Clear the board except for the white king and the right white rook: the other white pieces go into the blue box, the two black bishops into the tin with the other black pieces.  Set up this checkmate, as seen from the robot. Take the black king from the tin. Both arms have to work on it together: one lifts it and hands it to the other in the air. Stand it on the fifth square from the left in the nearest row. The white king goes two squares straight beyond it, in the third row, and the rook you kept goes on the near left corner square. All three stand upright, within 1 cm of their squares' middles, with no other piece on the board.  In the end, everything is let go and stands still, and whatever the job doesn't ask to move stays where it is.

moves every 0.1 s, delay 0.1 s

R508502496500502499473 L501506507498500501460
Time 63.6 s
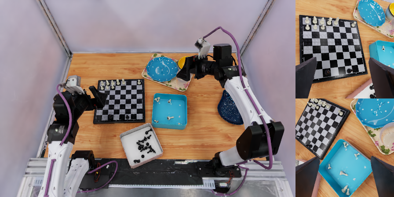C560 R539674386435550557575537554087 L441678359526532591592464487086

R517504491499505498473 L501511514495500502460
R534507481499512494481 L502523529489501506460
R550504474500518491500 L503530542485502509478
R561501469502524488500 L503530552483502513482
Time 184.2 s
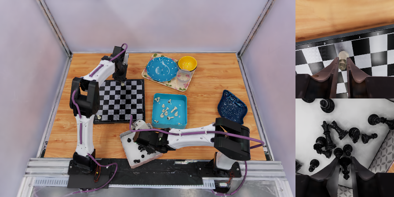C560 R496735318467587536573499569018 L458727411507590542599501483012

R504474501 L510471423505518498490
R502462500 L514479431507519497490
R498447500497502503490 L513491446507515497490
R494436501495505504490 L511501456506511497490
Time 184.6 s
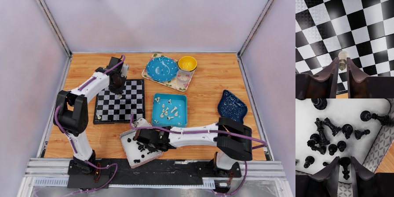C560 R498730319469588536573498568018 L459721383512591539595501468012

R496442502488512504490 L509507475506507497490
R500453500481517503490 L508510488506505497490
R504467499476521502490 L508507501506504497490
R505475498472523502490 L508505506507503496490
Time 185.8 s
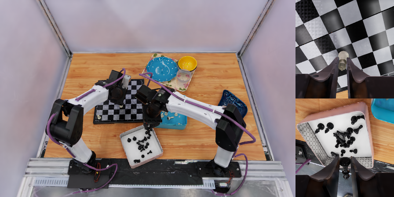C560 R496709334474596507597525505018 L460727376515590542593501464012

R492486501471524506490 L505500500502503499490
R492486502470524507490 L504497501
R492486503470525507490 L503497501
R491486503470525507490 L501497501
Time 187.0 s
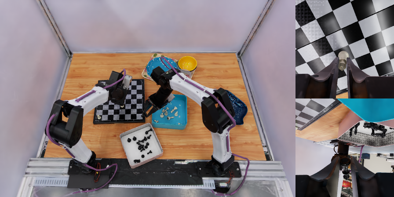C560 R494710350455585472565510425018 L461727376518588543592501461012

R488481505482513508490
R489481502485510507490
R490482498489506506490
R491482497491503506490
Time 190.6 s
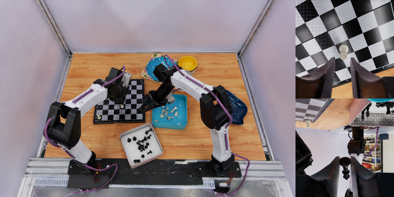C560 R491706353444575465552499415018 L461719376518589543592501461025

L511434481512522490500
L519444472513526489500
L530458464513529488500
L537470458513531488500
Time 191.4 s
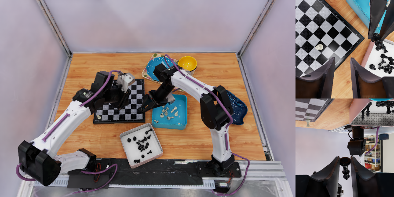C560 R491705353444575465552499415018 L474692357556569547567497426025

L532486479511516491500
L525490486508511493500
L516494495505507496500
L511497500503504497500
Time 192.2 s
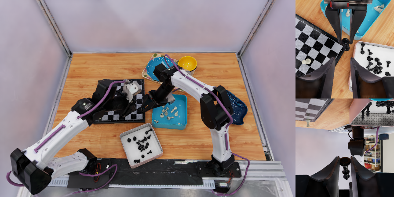C560 R491705353444575465552499415018 L482687349568559543554500416025

L506500502502502499500
L504501501
L503502501
L501502500
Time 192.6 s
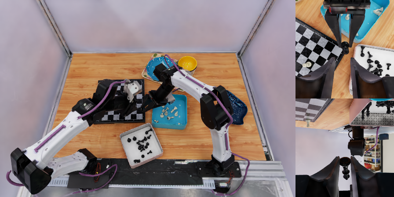C560 R491705353444575465552499415018 L484687350569557543553500415025

L500503500
L500502499
hold
hold
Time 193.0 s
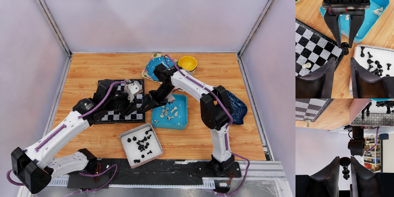C560 R491705353444575465552499415018 L484687350570558543552501415025

hold
L502504500502500500500
L504509500505500500500
L508515501507500499500
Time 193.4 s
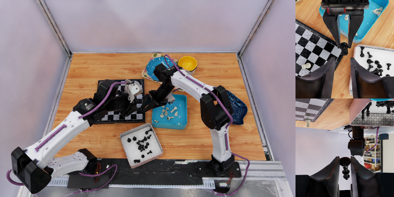C560 R491705353444575465552499415018 L485688349570558542551501414025

L509515505509499499500
L508508510509497498500
L507502514509496497500
L505499514507496497500
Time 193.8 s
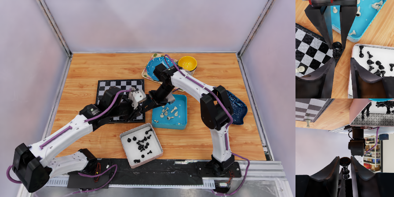C560 R491706353444575465552499415018 L487696348570558542549504413025

L506499513506497497500
L504498510504497498500
L502497508503497499500
L500496506502497499500
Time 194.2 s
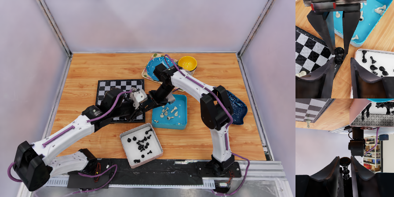C560 R491706353444575465552499415018 L489697350571555544550506413025

L499496505502497499500
L499497505502497500500
L498497505502497500500
L498498504
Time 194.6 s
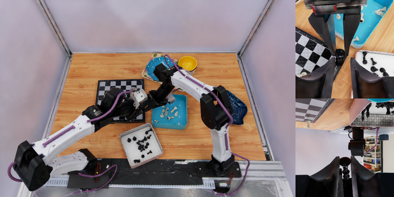C560 R491706353444575465552499415018 L489697350571554545550506414025

L498498503
L499499501
hold
hold
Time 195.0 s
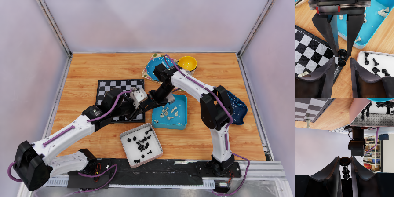C560 R491706353444575465552499415018 L489696351570554547551508415025

hold
hold
L500499499499501499474
L500499499499501499474
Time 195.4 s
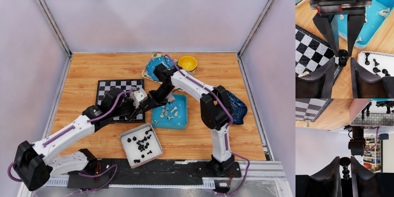C560 R491705353444575465552499415018 L489696351570554547552508415021

L500499499499500499484
L500499499500500500488
L500499499500500500488
L500499500500500500488
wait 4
R500501500500500500524
R500500500500500500524
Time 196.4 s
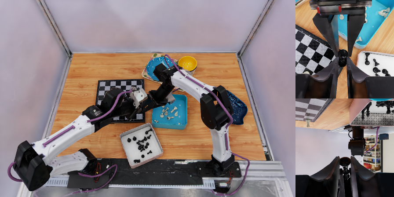C560 R491705353444575465552499415019 L489696351570554547552508415012

R500501500500500500522
hold
hold
hold
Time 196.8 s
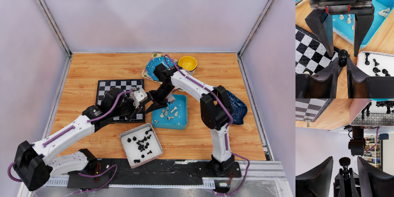C560 R491705353444575465552499415041 L489696351570554547552508415012

hold
R507495504
R514490508
R532483510501502496500 L493495496
R548475512504504493500 L487489493
R558475505508508487500 L478495496497497501490
R563477497511510482500 L473503501494494503490
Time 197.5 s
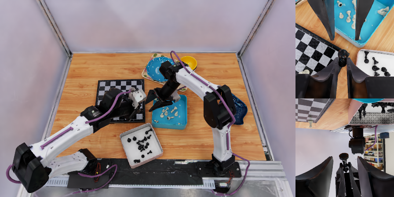C560 R501701357444577468547498412041 L486694349570553548552508415012

R558485490511510479500 L471515508489487508490
R553495490508509478500 L472524510484483511490
R542505496505508481500 L473526512482479513490
R535510500502507484500 L471527515481475514490
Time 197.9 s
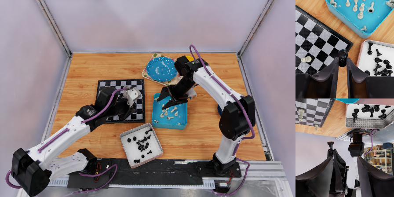C560 R515693353453586482540503409041 L479699351560563549561502421012

R524511501501505488500 L468528515481473515490
R516509502500503491500 L468527514480472515490
R511507502500502493500 L467528514481473514490
R509506502500502494500 L466530514482474514490
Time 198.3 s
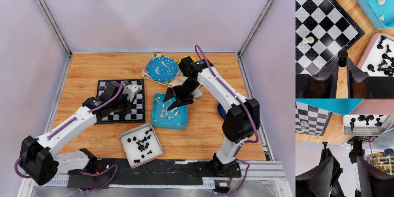C560 R519694353457589483538501407041 L473705355542577548576498435012

R508506502500501495500 L467535512487480511490
R508506503500501495500 L468538511492486508490
R507505502500501496500 L475537508496492505490
R505504502500501497500 L482539505498496504490
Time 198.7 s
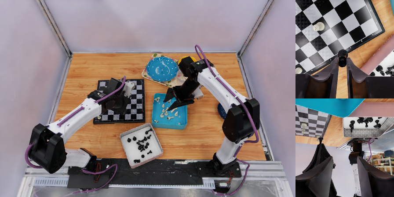C560 R520695353459590484538500407041 L465714358527586544587498450012

R503502501 L490533504499499503490
L495526505
L496519506
L496518505
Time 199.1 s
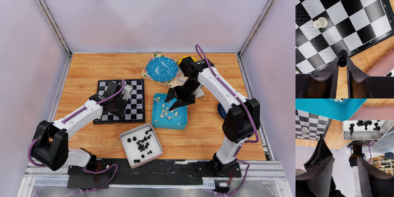C560 R522696353461591484537500407041 L463722359524587543588498453012

L495516503
L494514501
L493511501499500503490
L493510500499500503490
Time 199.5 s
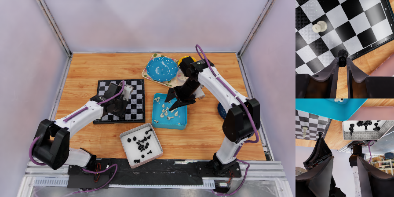C560 R522696353462591484537500407041 L464723360525586544588498453012

L493511500499500503490
L493511499499500503490
L493510499498500503490
L495506500
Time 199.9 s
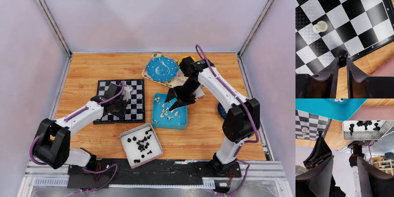C560 R522696353462591484537500407041 L463725359524587543588499453012

L497502501
hold
hold
hold
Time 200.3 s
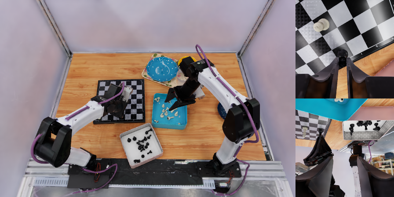C560 R522696353462591484537500407041 L462726359523588542588500453012

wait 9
L500499500501500500522
L500498500501500500523
L500499500501500500520
hold
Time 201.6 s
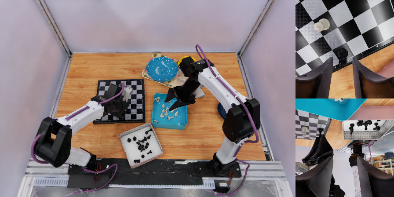C560 R522695353461591484537499407041 L462726360523588543588500453033

hold
hold
hold
L500492499
L500485498
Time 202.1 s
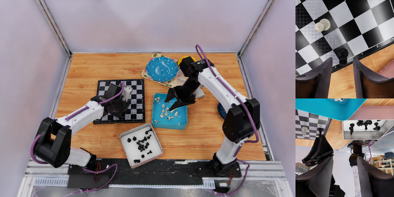C560 R522695353461591484537499407041 L462726360523587543588500453034

L499472496
L498460495
L495449490503500498500
L492447483507500496500
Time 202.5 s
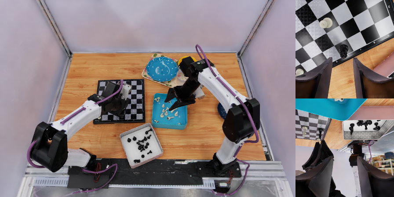C560 R522695353461591484537499407041 L462718360523586545588501453034

L487452473510500494500
L486455471512500493500
L487466473510500494500
L489479474506500496500
